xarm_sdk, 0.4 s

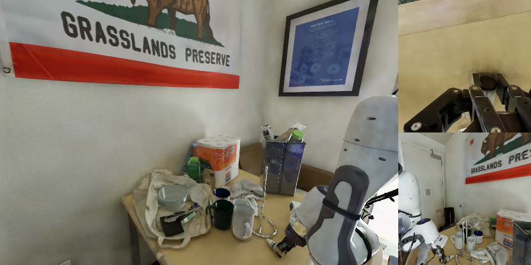R 460 28 17, 31 -6 -95, 18 98 0, 24. Camera 279 604 604, 75 -62 -22, -63 -78 1
arm.set_servo_cartesian([460.1, 28.2, 17.2, -179.9, 18.2, 169.5])
arm.set_gripper_position(237)

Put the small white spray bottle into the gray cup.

arm.set_servo_cartesian([460.0, 28.5, 47.8, -179.9, 18.2, 169.5])
arm.set_gripper_position(2)
